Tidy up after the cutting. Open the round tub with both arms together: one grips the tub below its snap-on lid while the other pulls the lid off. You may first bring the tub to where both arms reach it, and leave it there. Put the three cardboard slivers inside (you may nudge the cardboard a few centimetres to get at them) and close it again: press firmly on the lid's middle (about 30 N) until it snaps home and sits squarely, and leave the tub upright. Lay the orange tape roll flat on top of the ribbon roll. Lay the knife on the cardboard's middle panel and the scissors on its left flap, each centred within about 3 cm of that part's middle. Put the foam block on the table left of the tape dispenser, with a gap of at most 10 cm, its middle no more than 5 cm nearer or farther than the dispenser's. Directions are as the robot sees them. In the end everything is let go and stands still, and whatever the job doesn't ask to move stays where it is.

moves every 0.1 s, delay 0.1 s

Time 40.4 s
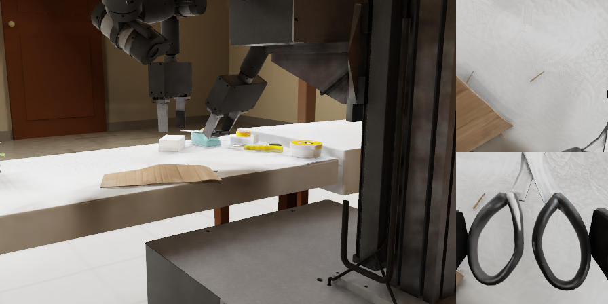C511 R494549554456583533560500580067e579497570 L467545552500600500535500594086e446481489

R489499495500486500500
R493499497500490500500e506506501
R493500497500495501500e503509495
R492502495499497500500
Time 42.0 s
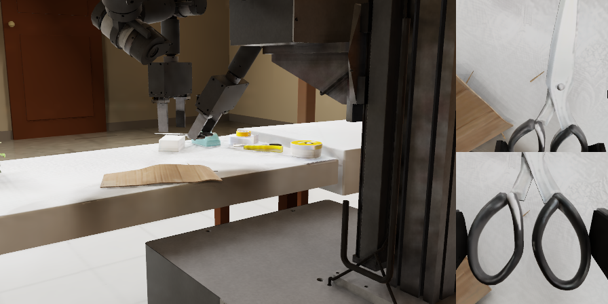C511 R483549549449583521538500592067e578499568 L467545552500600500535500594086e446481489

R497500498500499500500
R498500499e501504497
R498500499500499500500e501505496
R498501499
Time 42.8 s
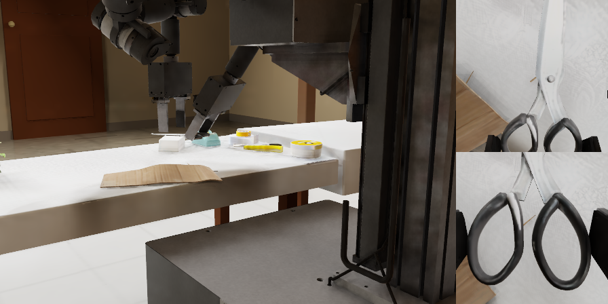C511 R481549549449583520536500593067e577499567 L467545552500600500535500594086e446481489

R498500499500499500500
R498500498
R498500499
hold
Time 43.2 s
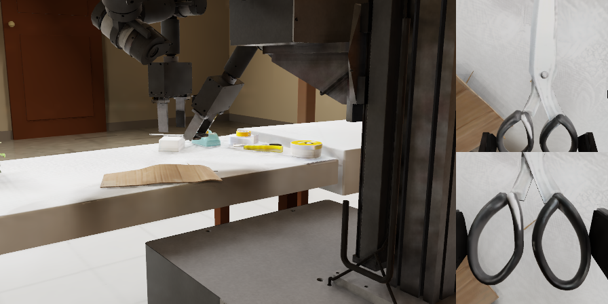C511 R481549548448583519535500594067e577499566 L467545552500600500535500594086e446481489

hold
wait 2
L501503501500501499494
L501506503500502499494
L501506503500502500488
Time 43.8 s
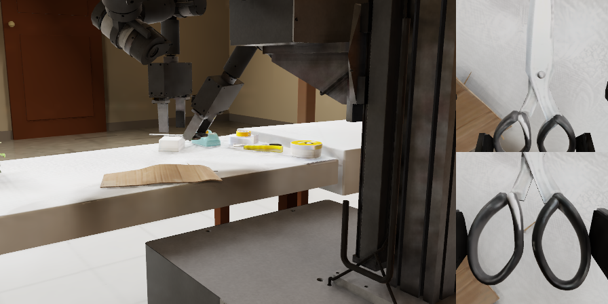C511 R480549548448583519535500594067e577499566 L467546553500600500536500593083e446481489

L501506502500502500488
L502505502500502500488
L501504502500501500488
L500504501500501500488
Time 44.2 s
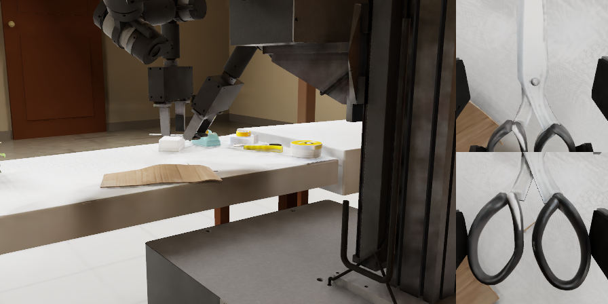C511 R480549548448583519535500594067e577499566 L467548554501600500538500593066e447481490

L500504500500500500488
L501503500500500500488
L500503500500500500491
L500503500500500500495
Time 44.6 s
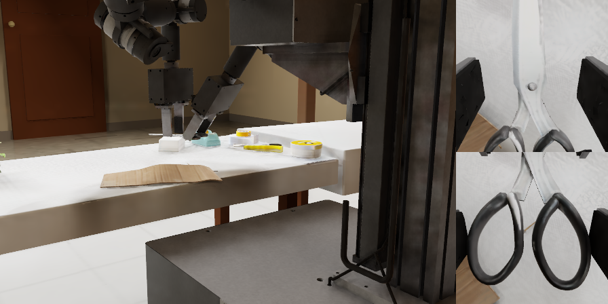C511 R480549548448583519535500594067e577499566 L467549554500600500538500592050e448481490

L500503500
L500503500
L500503500
L500502500
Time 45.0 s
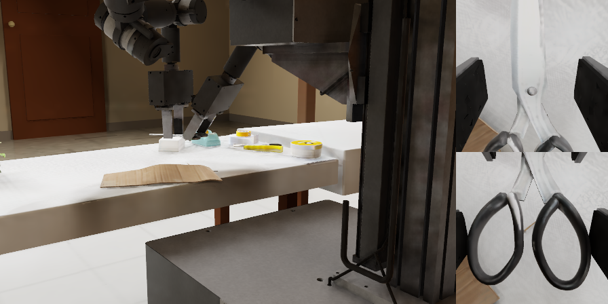C511 R480549548448583519535500594067e577499566 L467550554500600500538500592048e448482490

L500502500
L500502500
L500503500
L500503500
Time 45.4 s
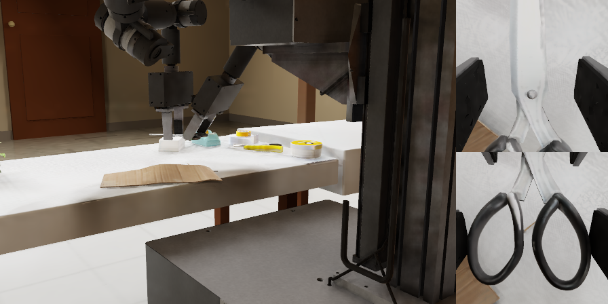C511 R480549548448583519535500594067e577499566 L467551554500600500538500592048e448482490

L500502500
L500502500
L500502500
hold
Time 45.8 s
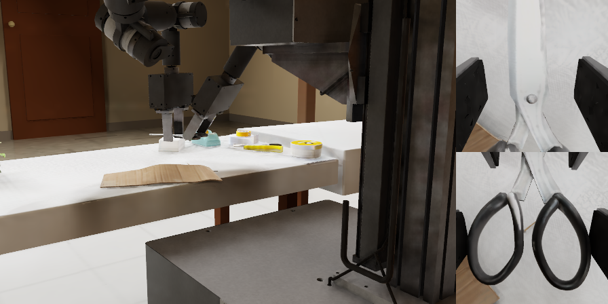C511 R480549548448583519535500594067e577499566 L467552554500600500538500592048e448483489

hold
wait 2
L500500500500500500494
L500500500500500500494
L500500500500500500488
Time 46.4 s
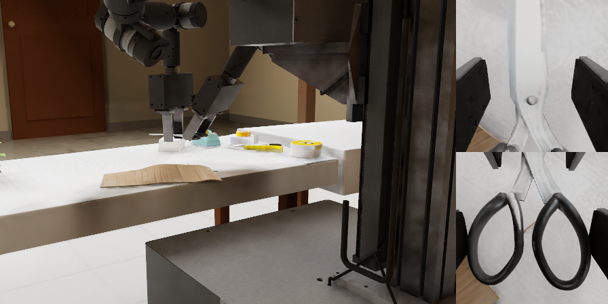C511 R480549548448583519535500594067e577499566 L467552554500600500538500592044e448483489

L500500500500500500488
L500500500500500500488
L500500500500500500488
L500500500500500500488
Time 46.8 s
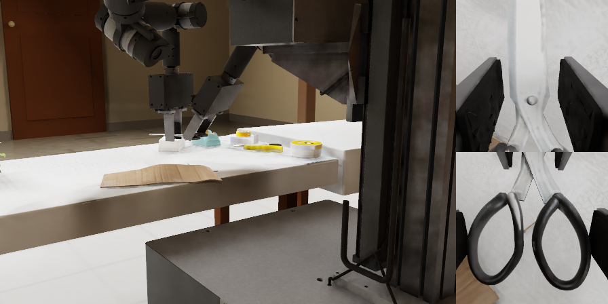C511 R480549548448583519535500594067e577499566 L467552554500600500538500592027e448483489

L500500500500500500488
L500500500500500500488
L500500500500500500494
L500500500500500500494
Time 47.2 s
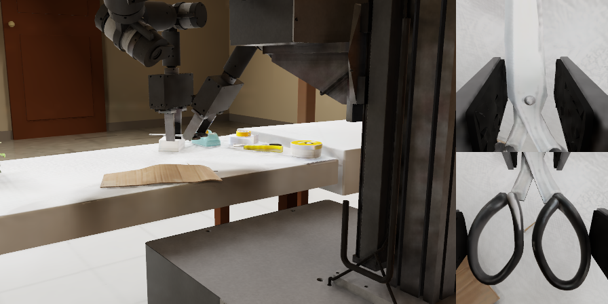C511 R480549548448583519535500594067e577499566 L468552554500600500538499592025e448483489

L500500500500500500494
L500500500500500500504
hold
hold
R500500500500499500520
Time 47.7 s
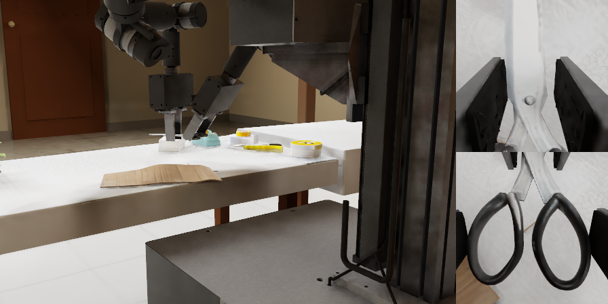C511 R480549548448583519535500594067e577499566 L468552554500600500538499592025e448483489

R500500500500499500520
R500500500500500500506
hold
hold
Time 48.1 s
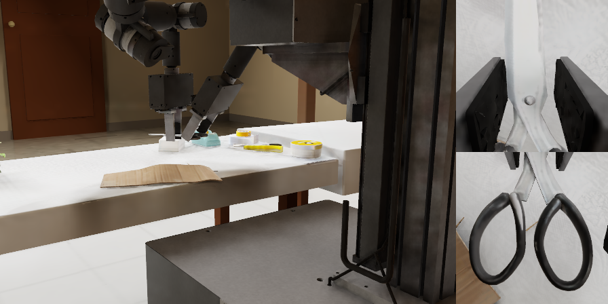C511 R480549548448583519534500594086e577499566 L468552554500600500538499592025e448483489

hold
R502494499
R504489499
R505488499
R504491499
R503491498
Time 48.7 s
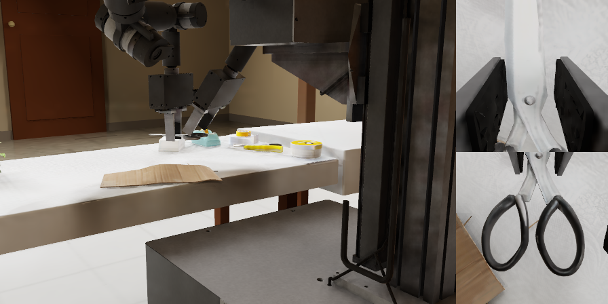C511 R481545547448583518534500594086e577498567 L468552554500600500538499592025e448483489

R504489498
R505487498
R504491499
R502494499e501504497 L497497495500501500500
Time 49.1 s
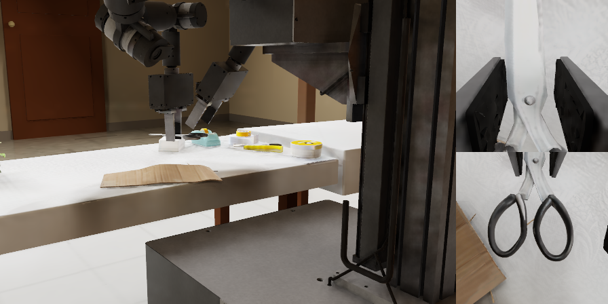C511 R483541546448583519534500594086e576497568 L468552554500600500538499592025e448483489

R502494499e501504496 L495494491500503500500
R503494499 L494493490500503500500
R502495499 L495494491500503500500
R506499503499503500500 L495496493
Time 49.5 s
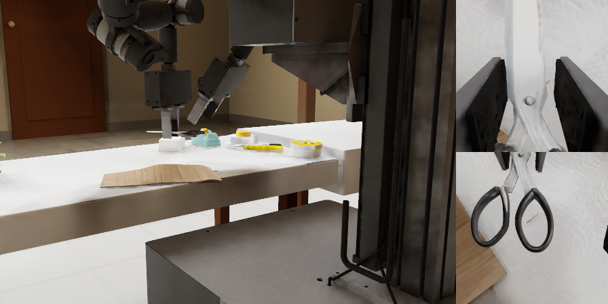C511 R485538546448583519534500594086e576497567 L466550551500600501542499591025e444485487

R510502506497506499500 L496498493500502500500
R511503507497507498500 L496498493500503500500
R511503508497508499500 L496498493500503500500
R510503506498507499500 L497498494e499507497
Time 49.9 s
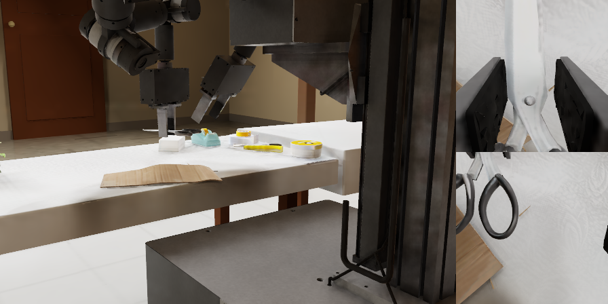C511 R488538548451585520542503591086e577498567 L464549548500600501545499589025e441487486

R510503506498506499500 L497500494500503501500e500508496
R511503507497507499500 L496501494500505501500
R512503508497507498500 L496501493500505500500
R512503507497507498500 L496501493500504500500
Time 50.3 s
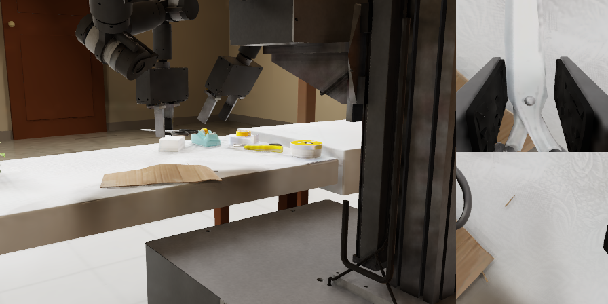C511 R493540551454586522552506585086e579500568 L462549545499600501550499586025e440489484

R510503506498507499500 L496501494500504500500
R509503506498506499500 L496501494500504500500
R511503507497507499500 L496501493500504500500
R512503507497508499500 L496502493500505500500e499510494
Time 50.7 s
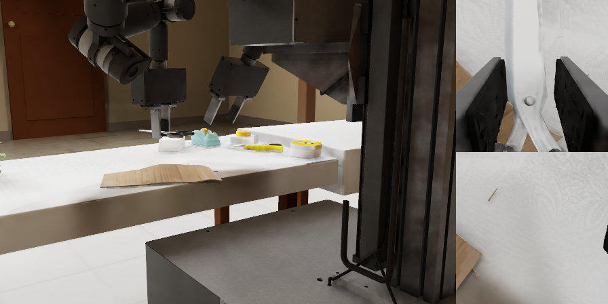C511 R497541554458588523560508579086e581502568 L461549543499600501556499583025e437491482

R511503507497507499500 L496502493500505500500e500511494
R510503506498506499500e504498505 L496502494500503500500
R510503506498506498500e503498506 L497502494500504500500
R511502508497507498500 L496502493500504501500
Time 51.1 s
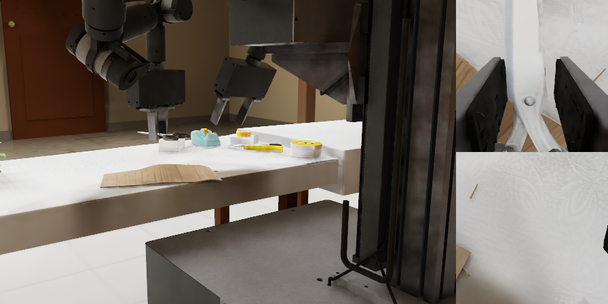C511 R502542557462590523569510572086e583503569 L459550540499600501561499579025e436494479

R512502508497508499500 L496501493500504501500
R512503507497507499500 L496501493500505500500
R510503506497506499500 L496502494500504500500e500509494
R510503506498507499500 L497502494500504500500e502510494
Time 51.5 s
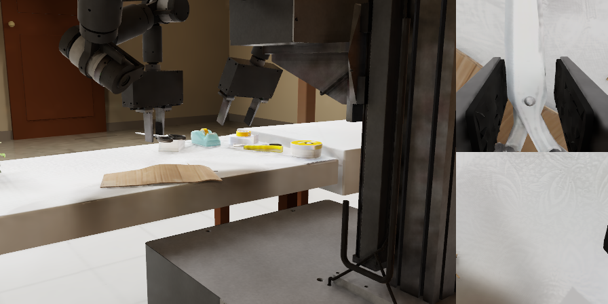C511 R507543560466591523576512564086e585504570 L457550537499600501567500575025e434496477

R511503507498507498500 L497502493500504500500
R511503507497507498500e505499506 L496502493501504500500
R511503507497508499500e506499506 L496502493501504500500
R510503506498506499500 L496501494500504500500
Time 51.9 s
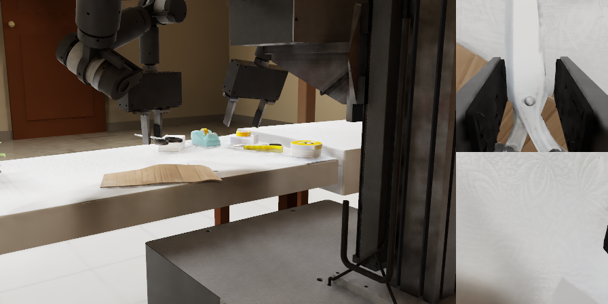C511 R512545563471593523583513554086e587504571 L456551534499600502571499570025e433499474

R511503506498506499500 L496501494500504500500
R512503506497507499500 L496502493500504500500e503509494
R512503506497507499500 L496502493500505500500e504510494
R512503506497507498500 L496502493500504500500
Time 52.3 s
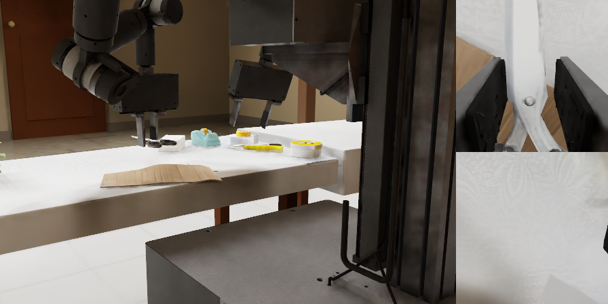C511 R516545566475594522588513545086e590505572 L455552531499600502576499565025e432501472

R512503506497506498500 L497501493500504500500
R512502506498506499500 L496502493500504501500
R512502505498507499500 L496502493500504501500
R512503505497507499500 L496502493500505500500e502509493
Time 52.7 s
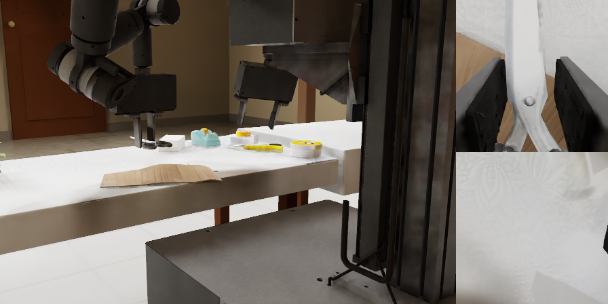C511 R522546569479596521593513535086e592507572 L453552528499600503580499560025e431503469

R513503506497506499500 L496502493500505500500e503510493
R513503506498506499500 L496502493500504500500
R510502504498505499500 L497501494500503500500
R510502504498505499500 L497501495500503500500
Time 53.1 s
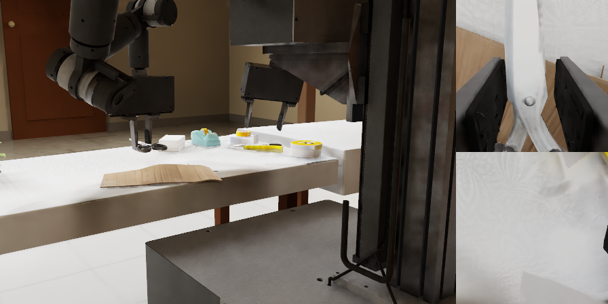C511 R527548571482597519596513526086e595508573 L451553525498600503584500554025e431506467

R512503505498506499500 L497502495500504500500
R513503505498506499500 L497502494500504500500e503508494
R513502505497506499500 L497501494500503500500e505509494
R513503505497507498500 L497501495500503500500
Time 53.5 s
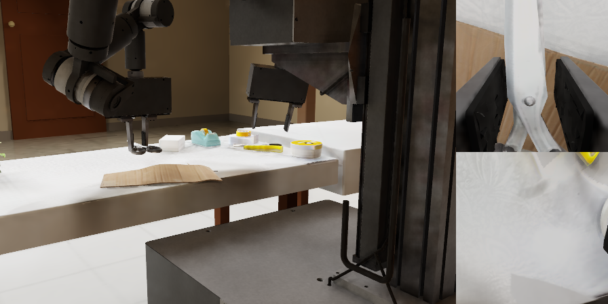C511 R532549573485597517598512517086e598510573 L450554523498600503587500549025e430508464

R510503504498505499500 L497501496501503500500
R510502504498505499500 L497501495501503500500
R512502504498506499500 L496502494500504500500
R512503504498506499500 L496502493500504501500
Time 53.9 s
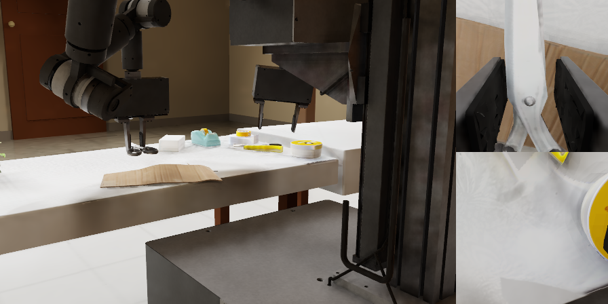C511 R537549575488598515599511508086e601511573 L449554521499600504589500545025e430509462

R513503505498507499500 L496501493500504501500e502506494
R513503506497507499500 L496501494500504500500e503506494
R509502504498504499500 L498502495500503500500
R509502503498504499500 L498502495500504500500
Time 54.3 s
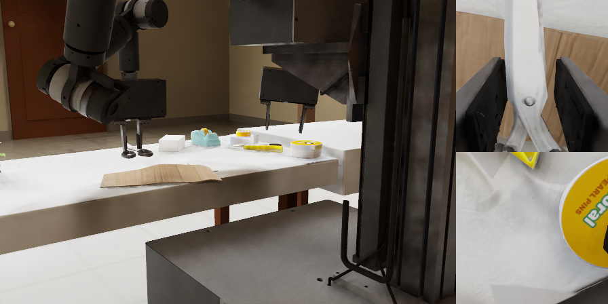C511 R542550577490599512599510498086e604512573 L447555518499600504592500539025e429511459

R512502504498506499500 L496502493500505500500
R513503505498507498500 L495502492500505500500
R513503505497506498500 L495502492500505500500
R512502505497506499500 L496502493500505500500
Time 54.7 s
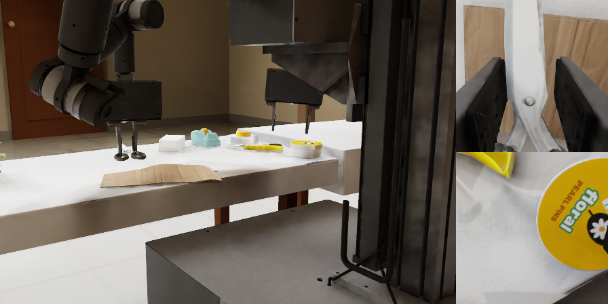C511 R547551579493599510599508489086e607513573 L445555515498600504594500533025e427511456

R510502504498505499500 L497502494500504500500e501505493
R509502503499504499500 L497504494500504500500e503507492
R509502503499505500500 L497506494500503500500
R508502503498504500500 L497506495501503500500
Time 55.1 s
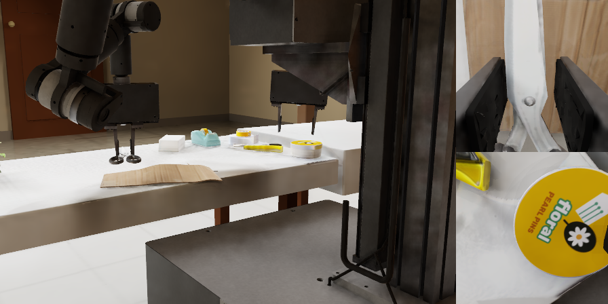C511 R551552581495600507598506481086e609514573 L444557512499600504597500526025e427513453

R506501503498503499500 L497505497
R505501503499503499500 L499505498
R506501502499503499500 L500506499
R506501502 L500506500
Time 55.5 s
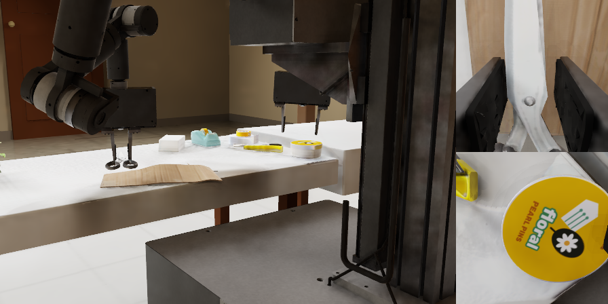C511 R554553582496600505597505476086e611514573 L443559511499600505597500524025e426514451

R505501502499502500500 L500505500
R504501502499503500500 L499505500
R504501501 L499505500e506504499
R504501501499502499500 L500504499e507505499
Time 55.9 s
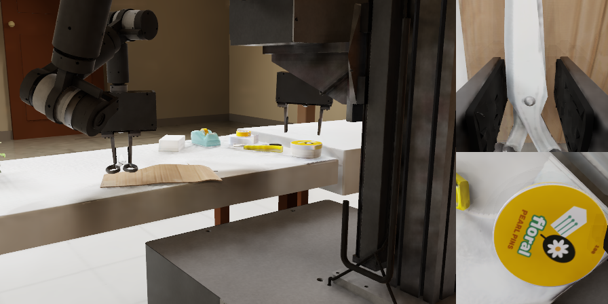C511 R556553583497600504596504473086e612514574 L443561511499600505597500524025e426515450

R504501502 L501503499
R503501501500501500500 L500503500
R502501501500502500500 L500503500
R502500501 L500502500
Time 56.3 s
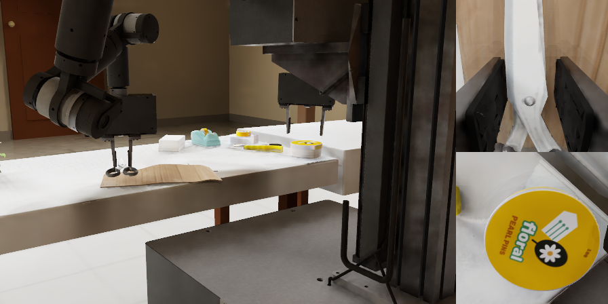C511 R557554583498600503596503471086e613515573 L443563510499600505597500524025e428516449

R502500501 L500502500
R502501501499501500500 L500502500
R503501501 L499502500
R503500501499501500500 L499503500
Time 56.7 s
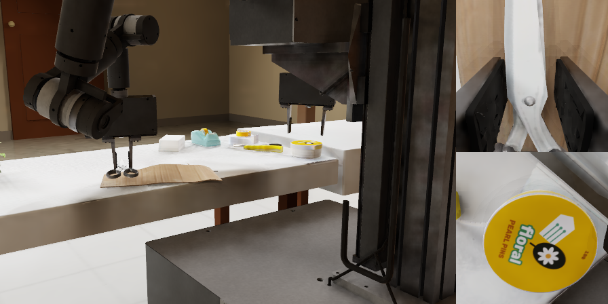C511 R558554584498600503595503469086e614515574 L443564511499600505597500524025e428517448

R502500500 L500503500
R502501500500501499500 L500502500
R502501501 L500502500
R502500501500501500500 L500502500e506503500
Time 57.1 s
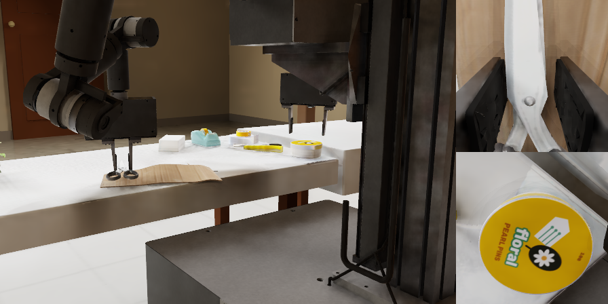C511 R559554584498600502595502468086e614515574 L443565511499600505597500524025e428517448

R502500501499502500500 L500502500e506504500
L500502500
hold
hold
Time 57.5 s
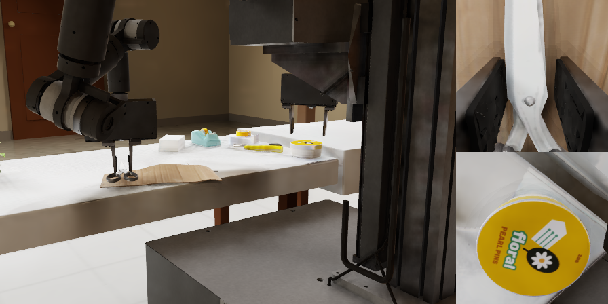C511 R560554584499600501594502466086e615515573 L443566511499600506597500524025e429518448

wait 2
R501505500
R502508499
R502508499
R502507499
R501505500
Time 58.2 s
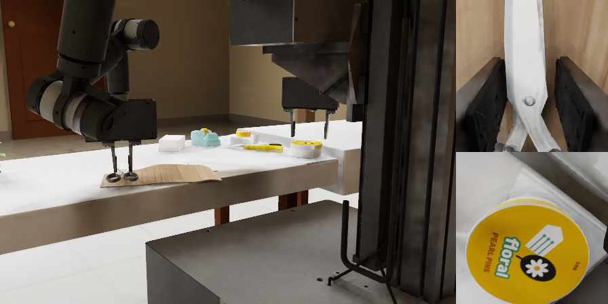C511 R561557584499600501594501466086e616516573 L443566511499600506597500524025e429518448

R500505500
R500505499
R500505499
R500505500
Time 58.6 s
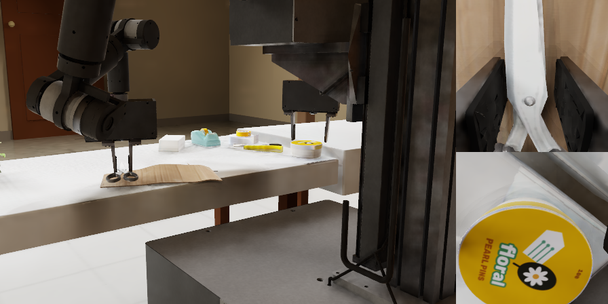C511 R561559584499600501594501466086e618516572 L443566511499600506597500524025e429518448

R500505500
R500504500
R500503499
R500503499
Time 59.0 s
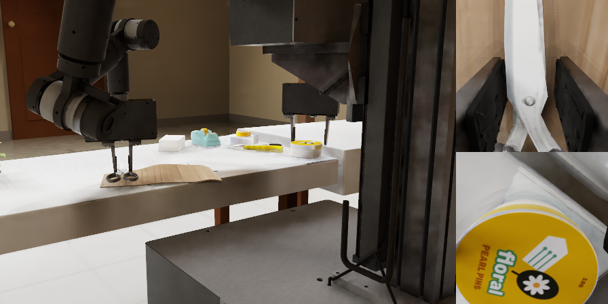C511 R561561584499600501594501466086e618517571 L443566511499600506597500524025e429518448

R500502500
R500501499
R499500498
R499500498
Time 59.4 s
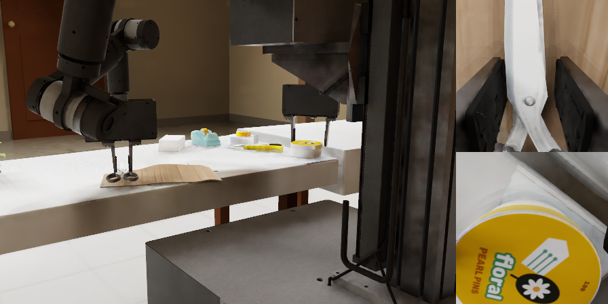C511 R561561583499600501594501466086e619517571 L443566511499600506597500524025e429518448

R499500498
R499500498
R499500498
R499500498
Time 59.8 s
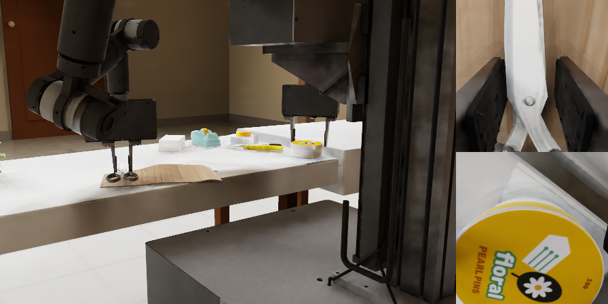C511 R561562583499600501594501465086e618517571 L443566511499600506597500524025e429518448

R499500497
R499500497
R499500498
R500500498
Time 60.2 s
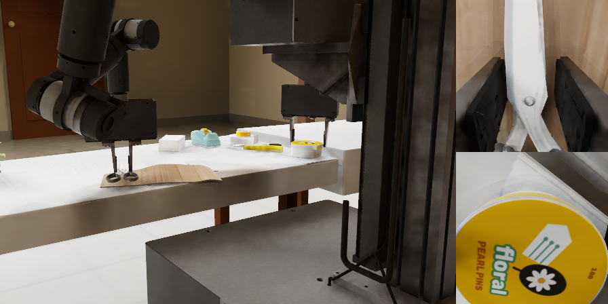C511 R560562582499600501594501465086e618518570 L443566511499600506597500524025e429518448

hold
hold
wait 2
R500500500500500500494
R500500500500500500494
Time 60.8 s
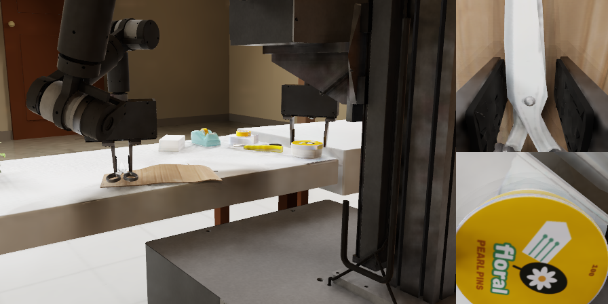C511 R560562581499600501594501465086e618518570 L443566511499600506597500524025e429518448

R500500500500500500488
R500500500500500500494
R500500500500500500494
R500500500500500500494
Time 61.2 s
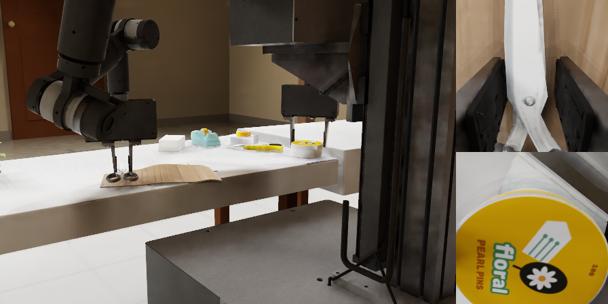C511 R560562581499600501594501465085e618518570 L443566511499600506597500524025e429518448

R500500500500500500504
hold
hold
R500494500 L500500500500501500540
R500488500 L500500500500501500540
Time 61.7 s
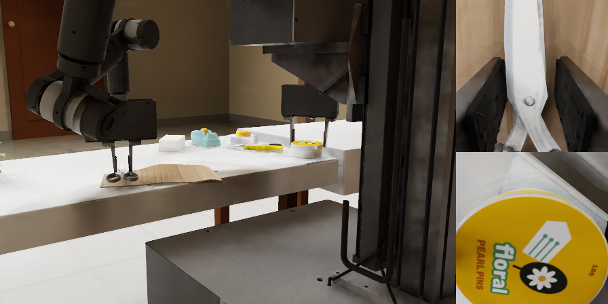C511 R560561581499600501594501465085e618518570 L443566511499600506597500523035e429518448

R500486501 L500500500500500500540
R500490500 L500500500500500500522
R500489500 L500484500500500500506
R500484500 L500469500
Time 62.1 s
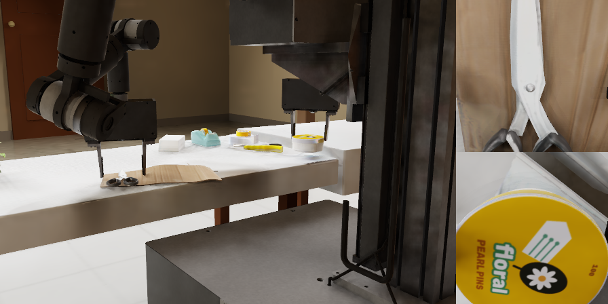C511 R561557581499600501594501465085e615517571 L443565510499600505597500523085e429517448

R496487499500501500500 L500474501
R492493498500503500500 L500484501
R494496498 L500490500
R493497498500502501500 L505493503501502500500
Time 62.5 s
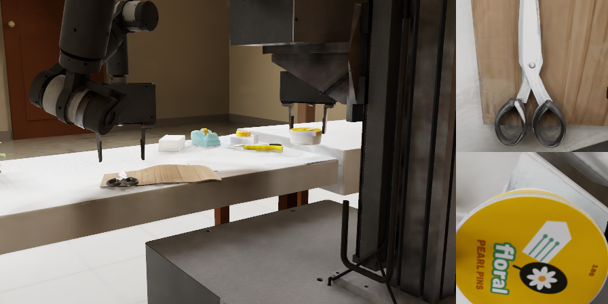C511 R559552580499600501593501463085e611515572 L443556510499600505597500523085e429515452

R491496497500503500500 L509494507502504500500
R490495497500503500500 L509494509503504499500
R490496497501504500500e493494505 L509493508503504499500
R491496497500504500500e494494505 L510493508502505499500
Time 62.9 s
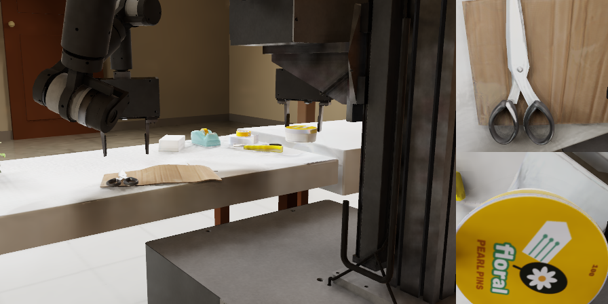C511 R555550579499600501591501459085e608515572 L446553512500600508598499520085e430515454

R491495497500503500500 L510494508502505499500
R493497498 L506496506502503499500
R491500497500502500500 L506498506503504499500
R488501496500503500500 L509499508505507499500e506505498
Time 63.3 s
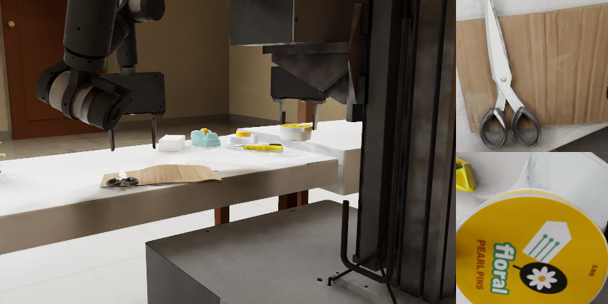C511 R552549578499600501589501455085e605513573 L449551516502599511599497513085e430514456

R487501496500503501500e493495502 L510500508505508498500e506506497
R487501496500503501500e493495503 L510501508504507498500
R491501497 L507500505503504499500
R491501497500502500500 L507500505503505499500
